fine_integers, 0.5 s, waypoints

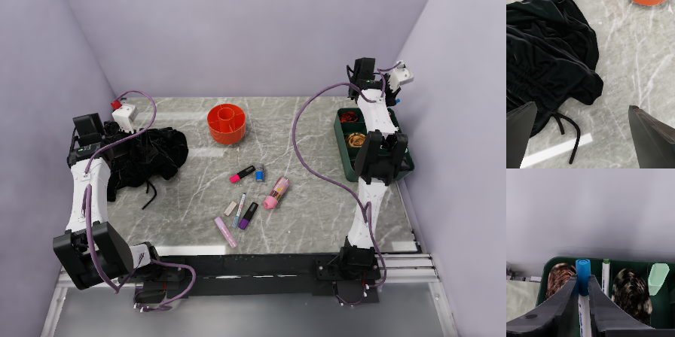R 523 -506 222, 13 -96 -24, -99 -13 -5, 12. L 332 335 217, 73 -33 -60, -32 -94 12, 86. Camera -175 11 956, 50 -2 -86, -1 -100 2
52346,-50587,22180,14691,-13514,12122,1200,33154,33460,21694,25760,-3499,12509,8620

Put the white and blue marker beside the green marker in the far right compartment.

54050,-56212,16956,13702,-13237,11325,0,33167,33445,21698,25756,-3513,12509,8620
